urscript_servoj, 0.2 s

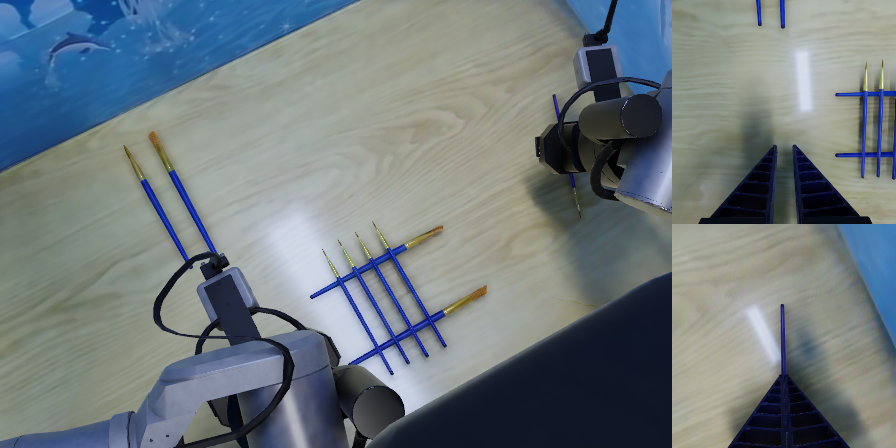R joints -6 -61 27 -108 -30 61 -28, 335 -392 12, 41 -16 -90, -38 -92 -1, 4. L joints -62 34 -81 -123 36 93 -14, 269 41 76, 34 -1 -94, 0 -100 1, 18. Camera 149 30 874, 26 -14 -95, -48 -88 0
servoj([-0.1118, -1.0692, 0.4660, -1.8885, -0.5271, 1.0614, -0.4801]) # right
rq_move(246) # right
servoj([-1.0880, 0.5914, -1.4172, -2.1476, 0.6355, 1.6228, -0.2518]) # left
rq_move(211) # left

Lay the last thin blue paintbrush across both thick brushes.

servoj([-0.1089, -1.0895, 0.4539, -1.9214, -0.5443, 1.0814, -0.4722]) # right
rq_move(255) # right
